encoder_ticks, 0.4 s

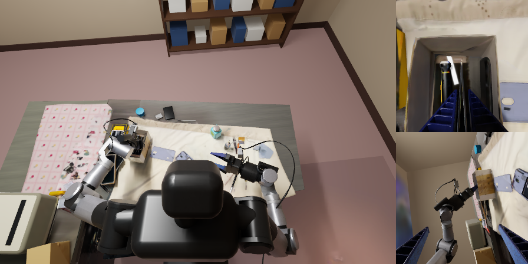R joints 11 -33 -3 -112 -116 61 -79, 301 -113 230, 47 88 -12, -17 -4 -98, 103. L joints -23 57 -25 -95 47 57 70, 459 322 67, 50 -9 -86, -17 -98 0, 18. Camera -27 -39 1243, 43 0 -90, 0 -100 0
2176,1673,2011,772,725,2746,1145,103,1786,2695,1762,969,2586,2694,2849,18

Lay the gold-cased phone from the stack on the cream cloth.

2176,1673,2011,772,725,2746,1145,103,1783,2723,1778,928,2607,2728,2832,18
